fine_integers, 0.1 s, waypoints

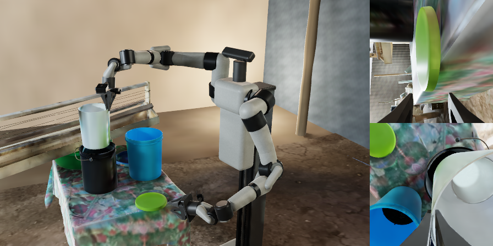R 562 -239 388, 16 15 -98, 74 -67 2, 4. L 447 78 21, 40 -88 -23, -18 17 -97, 34. Base. Camera 1224 1274 912, -54 -77 -34, -82 58 0
56208,-23926,38750,-27875,-12390,-3210,399,44705,7778,2097,-5977,22386,-18006,3433,0,0,0

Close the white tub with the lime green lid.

56252,-24215,34623,-27972,-12063,-2834,0,45254,5734,654,-6050,22150,-18027,3566,0,0,-4
